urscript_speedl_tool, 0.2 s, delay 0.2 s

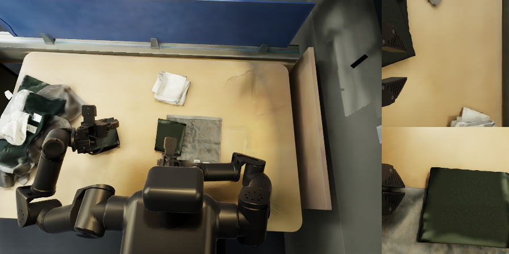R -120 1162 176, -25 94 24, 96 27 -4, 8. L -366 1064 352, 5 85 52, 100 -1 -7, 42. Camera 1193, 1 96 29, 100 -1 0

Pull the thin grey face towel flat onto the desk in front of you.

speedl(in_tool([-0.009, -0.057, 0.016, -0.01, 0.01, 0.00]), a=5) # right
rq_move(255) # right
speedl(in_tool([0.000, 0.000, 0.000, 0.00, 0.00, 0.00]), a=5) # left
rq_move(157) # left
